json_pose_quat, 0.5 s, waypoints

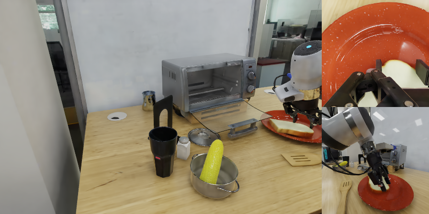R 401 -334 27, -7 -47 -88, -99 17 -1, 56. Camera 308 528 407, 66 -63 -41, -70 -72 -3
{"arm": {"position": [0.401, -0.334, 0.027], "rotation": [0.185, 0.623, -0.742, 0.165], "gripper": 0.056}}

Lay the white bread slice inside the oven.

{"arm": {"position": [0.400, -0.310, 0.022], "rotation": [0.198, 0.618, -0.743, 0.164], "gripper": 0.055}}
